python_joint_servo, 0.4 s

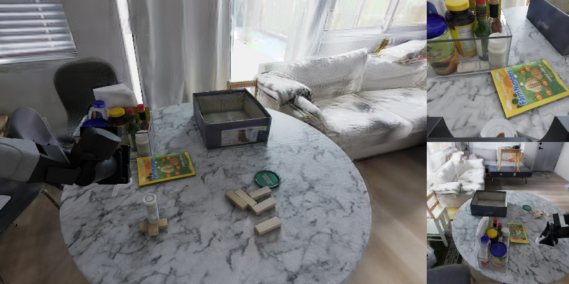R joints -13 94 52 -1 -38 -31, 409 -7 101, 71 46 -53, 56 -83 3, 42. Camera 148 -518 583, 67 47 -58, 58 -81 1
arm.servo_j([-0.229, 1.636, 0.913, -0.015, -0.659, -0.540])
arm.gripper.move(0.042)

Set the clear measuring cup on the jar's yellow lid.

arm.servo_j([-0.019, 1.684, 1.287, -0.220, -0.442, -0.306])
arm.gripper.move(0.000)
